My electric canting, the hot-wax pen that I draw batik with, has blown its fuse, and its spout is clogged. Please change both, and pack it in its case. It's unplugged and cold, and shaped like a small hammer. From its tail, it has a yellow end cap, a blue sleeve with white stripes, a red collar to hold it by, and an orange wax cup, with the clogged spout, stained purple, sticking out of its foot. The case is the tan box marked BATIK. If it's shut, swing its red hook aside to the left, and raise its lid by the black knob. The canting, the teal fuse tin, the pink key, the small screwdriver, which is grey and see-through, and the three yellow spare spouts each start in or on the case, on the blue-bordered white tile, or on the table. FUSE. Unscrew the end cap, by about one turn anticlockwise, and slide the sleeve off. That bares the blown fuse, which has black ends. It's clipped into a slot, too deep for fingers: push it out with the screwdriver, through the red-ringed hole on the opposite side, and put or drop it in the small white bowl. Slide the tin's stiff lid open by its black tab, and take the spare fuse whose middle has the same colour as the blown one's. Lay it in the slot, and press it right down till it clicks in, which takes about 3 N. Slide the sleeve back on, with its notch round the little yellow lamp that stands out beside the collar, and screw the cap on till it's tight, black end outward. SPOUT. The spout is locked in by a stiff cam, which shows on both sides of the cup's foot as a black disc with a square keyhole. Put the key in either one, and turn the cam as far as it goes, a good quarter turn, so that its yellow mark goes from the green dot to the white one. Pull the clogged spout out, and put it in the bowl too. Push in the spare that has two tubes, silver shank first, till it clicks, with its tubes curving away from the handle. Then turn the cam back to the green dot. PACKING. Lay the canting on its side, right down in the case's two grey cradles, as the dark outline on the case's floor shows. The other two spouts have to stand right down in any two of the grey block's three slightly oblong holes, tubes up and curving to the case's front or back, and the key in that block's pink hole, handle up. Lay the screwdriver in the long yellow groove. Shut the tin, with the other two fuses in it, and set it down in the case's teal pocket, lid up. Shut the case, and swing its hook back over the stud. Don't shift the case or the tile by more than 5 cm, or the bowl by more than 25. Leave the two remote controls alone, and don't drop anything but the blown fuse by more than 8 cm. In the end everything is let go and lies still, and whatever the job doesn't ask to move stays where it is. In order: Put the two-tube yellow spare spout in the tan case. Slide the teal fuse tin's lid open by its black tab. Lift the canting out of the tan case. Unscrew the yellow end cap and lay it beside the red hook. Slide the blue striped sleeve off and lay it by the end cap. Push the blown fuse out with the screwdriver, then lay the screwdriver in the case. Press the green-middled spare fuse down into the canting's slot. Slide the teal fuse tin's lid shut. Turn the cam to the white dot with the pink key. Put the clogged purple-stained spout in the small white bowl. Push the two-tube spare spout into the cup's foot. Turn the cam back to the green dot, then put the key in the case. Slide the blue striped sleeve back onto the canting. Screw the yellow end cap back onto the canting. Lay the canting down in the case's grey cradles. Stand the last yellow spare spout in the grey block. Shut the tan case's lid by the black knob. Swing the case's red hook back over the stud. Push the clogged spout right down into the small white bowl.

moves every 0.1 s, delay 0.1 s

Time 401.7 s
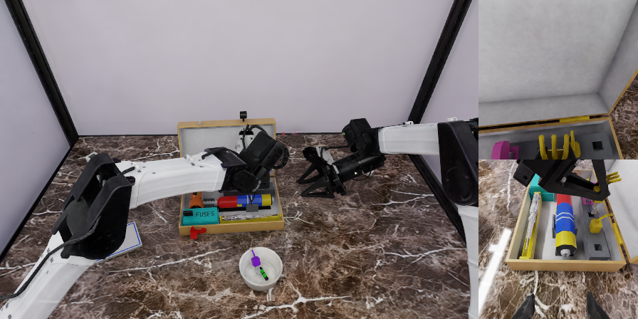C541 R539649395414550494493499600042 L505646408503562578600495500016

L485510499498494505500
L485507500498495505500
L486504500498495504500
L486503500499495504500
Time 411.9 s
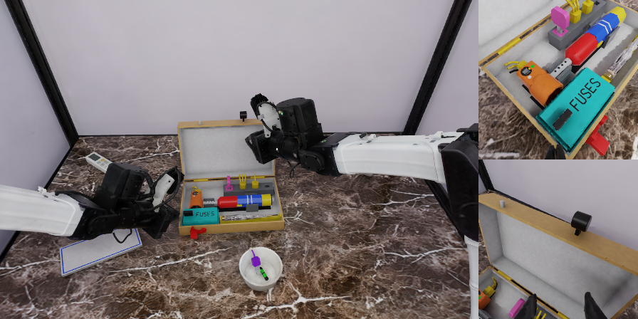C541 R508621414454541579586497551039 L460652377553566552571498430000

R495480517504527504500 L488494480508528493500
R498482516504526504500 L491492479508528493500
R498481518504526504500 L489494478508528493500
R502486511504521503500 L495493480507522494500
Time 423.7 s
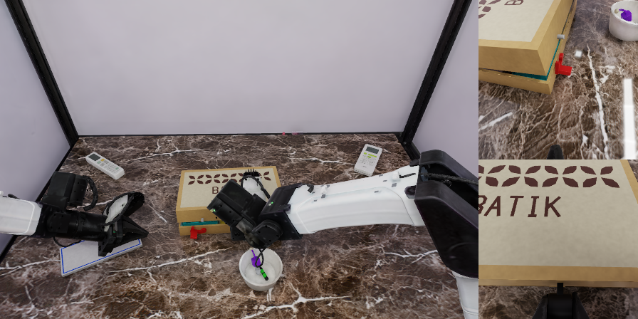C541 R506652372494569573600500508018 L445654366578557526532500405000

R501512498
R501504499
hold
hold
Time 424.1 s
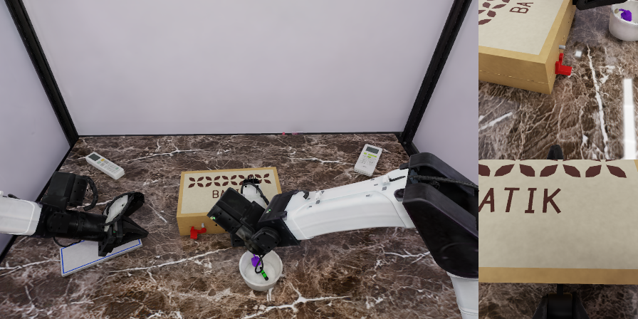C541 R506654372495569572600500507018 L445654366578557526532500405000

R501500500500500500521
R501500500500500500521
R501501499500500499516
R503502498
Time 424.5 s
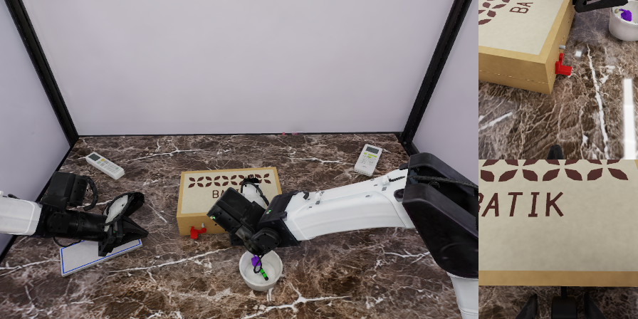C541 R505654372493568573600503507038 L445654366578557526532500405000

R504502498499499497500
R504502498499499497500
R505494489499499497500 L509504501
R505484480499500497500 L518507501500501500500
R511474473 L525510503
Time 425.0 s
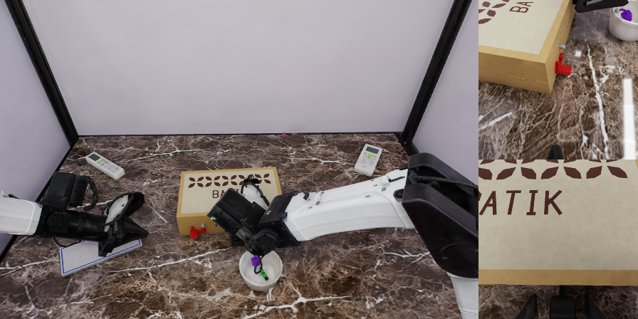C541 R506655371495569572600501507038 L446655366578557526532499405000

R515462469 L528511505
R528455478 L525508508
R539454490503502502500 L521506510503498500500
R544461499503502501500 L519503510503497500500
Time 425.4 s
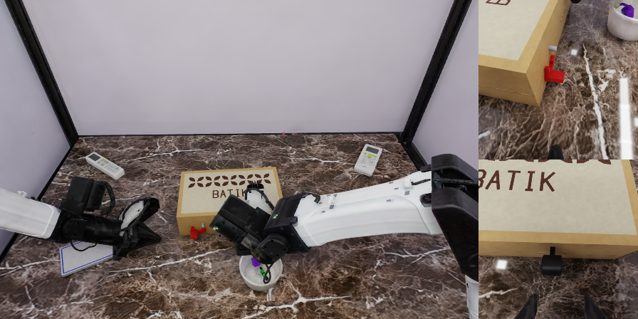C541 R511648363494571570600500509038 L453660365578559523530497405000

R546468503503502500500 L520502511503498500500
R547473507 L520501511503498499500
R544477506 L520501512504498499500
R529479504 L516496513505498499500
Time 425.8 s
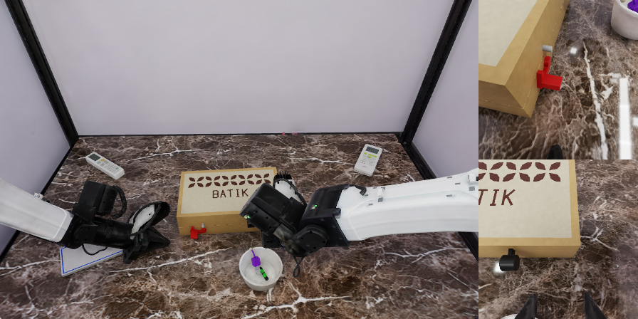C541 R526642363497570571600499505038 L458664365577560522530496405000

R520480503501498501500 L515493514506498498500
R516483502501497502500 L514493513505498499500
R518485501501497501500 L514494513504499499500
R517484501501498502500 L514495512504499499500
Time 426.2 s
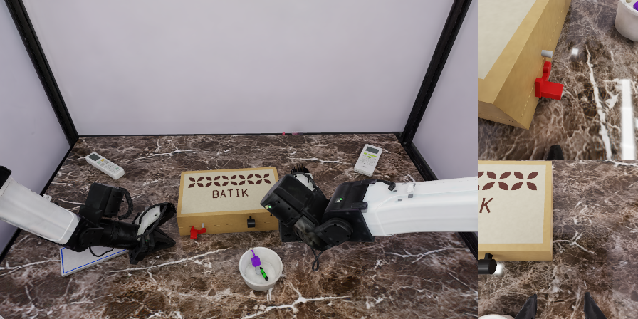C541 R533640364498570571600498505038 L460664366577559524531498405000

R511482502502498503500 L512495511503499499500
R508484502501498503500 L510496509503499499500
R508487501 L510497508
R509488501 L510497507
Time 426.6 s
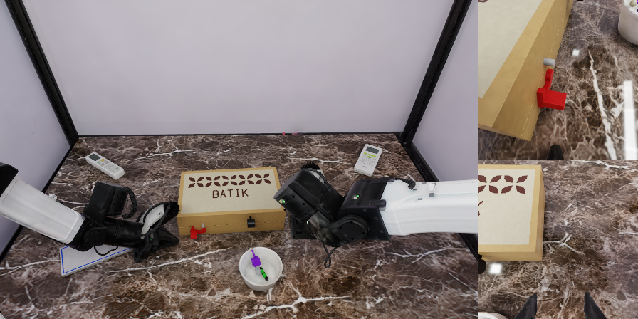C541 R536638364497570571600499505038 L462664367578558524531499405000

R509488501 L510498507
R508488501 L509498506
R505488501 L508498506
R503489500 L507498505
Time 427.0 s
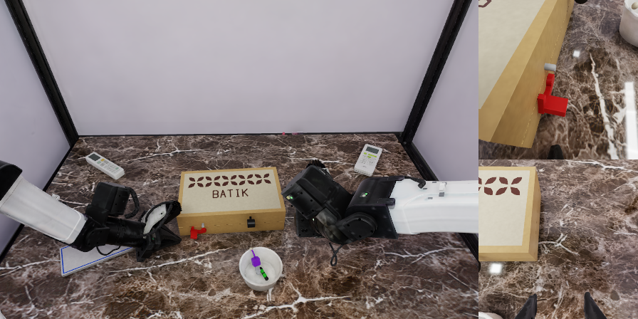C541 R538637364497570571600499505038 L463664368578558525531499405000

R501490500 L506498505
R501491500 L506498504
R501491500 L506498504
R501491500 L505498504
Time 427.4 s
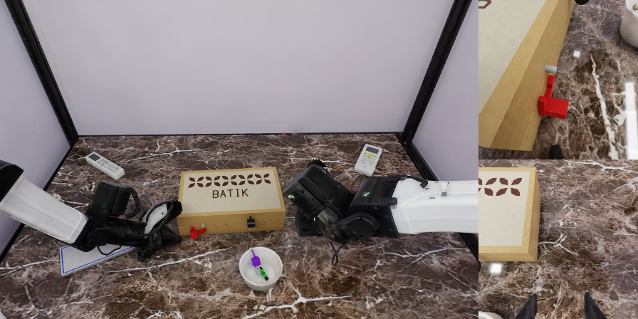C541 R538637364496570571600500506038 L464664368578558525531499405000

R501492500 L503498503
R501494500 L501498503
R501498500 L500498502
L500498502
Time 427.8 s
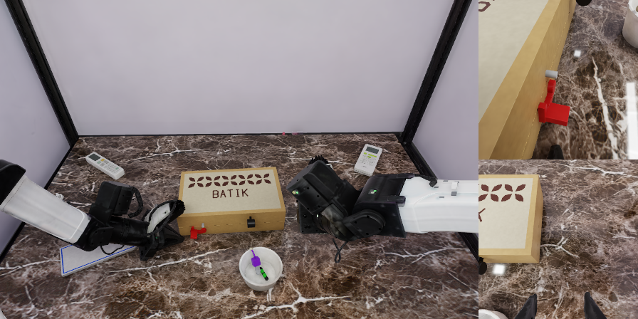C541 R538634364494569572600501507038 L464664369577558525531500405000

L500498501
L500498501
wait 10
L506499501
L512498502
L515499502
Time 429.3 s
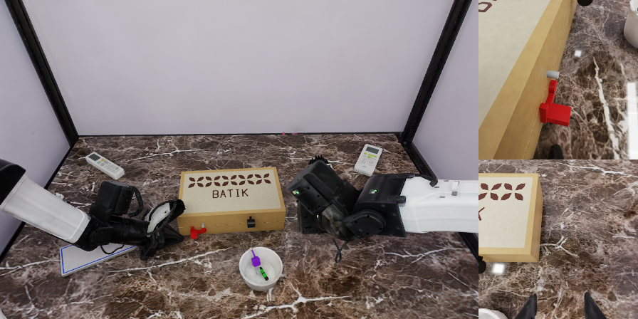C541 R538634364494569572600501507038 L465663369578558526531500405000

L515501502
L511503501
L508502501
L507496501
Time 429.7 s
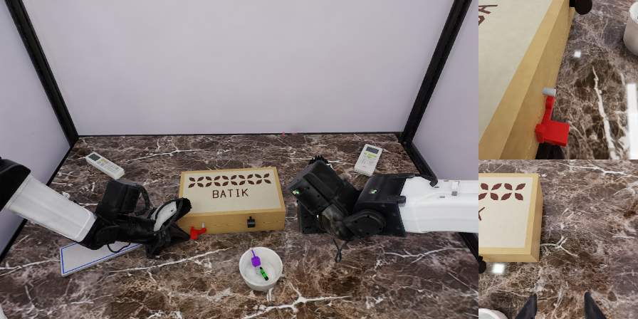C541 R538634364494569572600501507038 L468664369577558526531500405000

L507491501
L508487501
L509483501
L510479501
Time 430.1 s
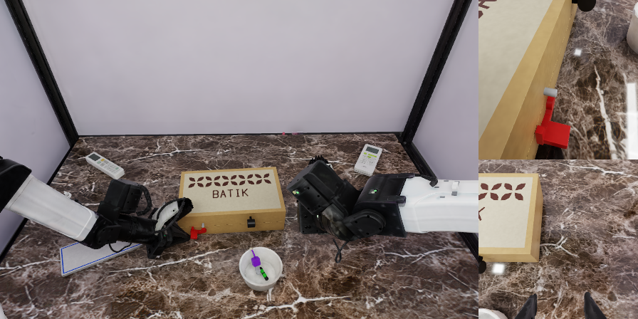C541 R538634364494569572600501507038 L468664370576560525532499405000

L512475501502500498500
L515473501503501497500
L517472501503501496500
L520472502504502495500
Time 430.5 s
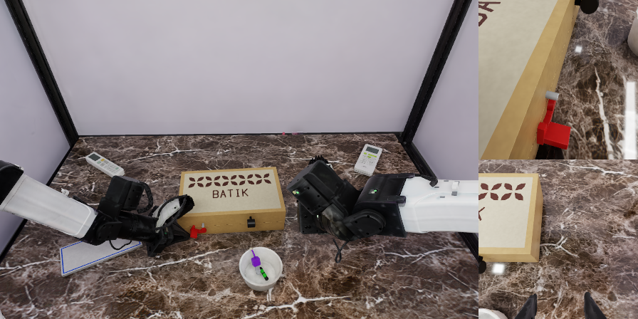C541 R538634364494569572600501507038 L469661370575562526534498406000

L520474501503502496500
L514481500502501497500
L509486499
L506488499
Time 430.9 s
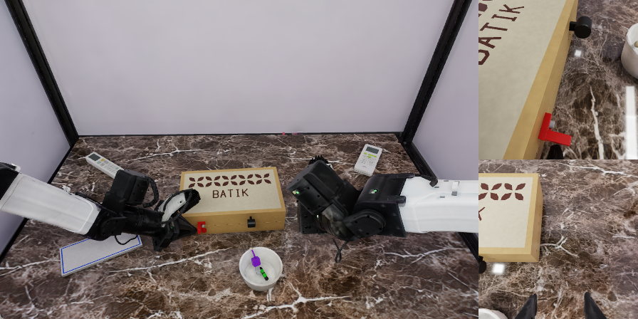C541 R538634364494569572600501507038 L473658370576560526533499405000

L506488499502501498500
L506488499502501498500
L506488499502501498500
L506489500502501498500
L506490500502501498500
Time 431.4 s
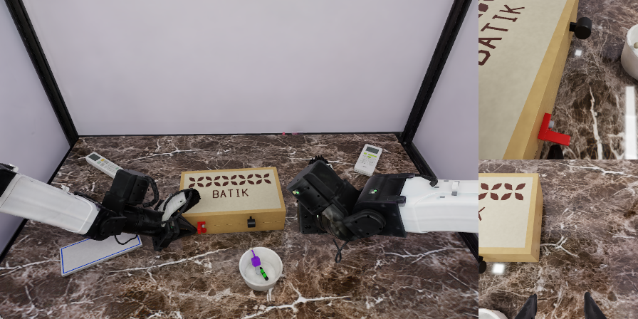C541 R538634364494569572600501507038 L473657370575560526533499406000

L506492501502501497500
L506493501502502497500
L506493501502502497500
L505493501502502497500
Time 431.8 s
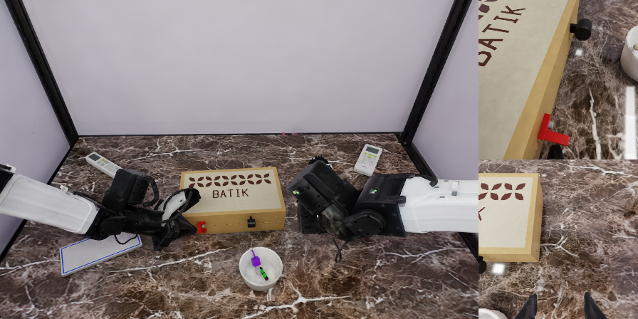C541 R538634364494569572600501507038 L473657370575560526534499406000

L505493501502502497500
L493491499502502497500
L481489497502501498500
L471479491502501498514
L462476483500500500512
L449482476496498505527
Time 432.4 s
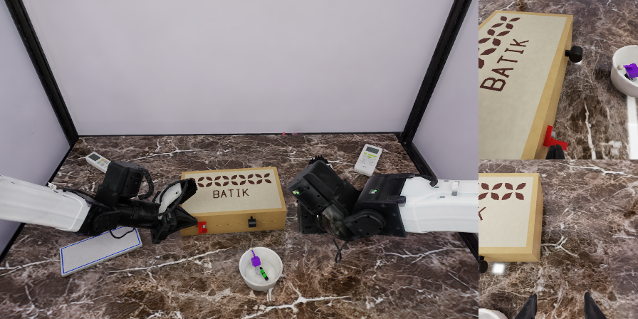C541 R538634364494569572600501507038 L472642370582550529530506405013

L443494468490498509516
L441501463486498511527
L441504460484498512518
L454519467482498512511
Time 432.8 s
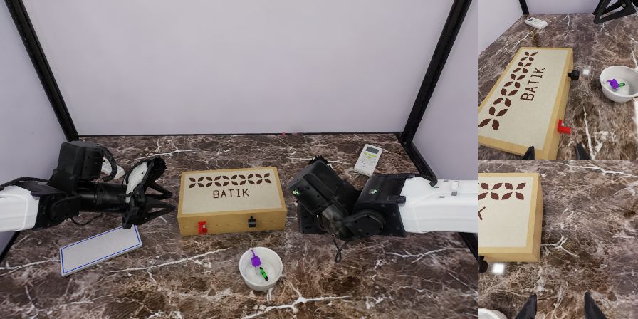C541 R538634364494569572600501507038 L460625365583546533531511406045

L468529476483498511500
L480538484483498510500
L483542489484497509500
L483539492486497509500
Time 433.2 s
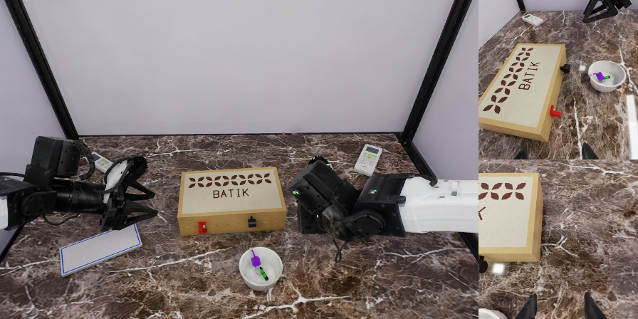C541 R538634364494569572600501507038 L456623360582549530530508405045

L484537494487497508500
L485534494488497508500
L489527493490497506500
L493519492493498504500
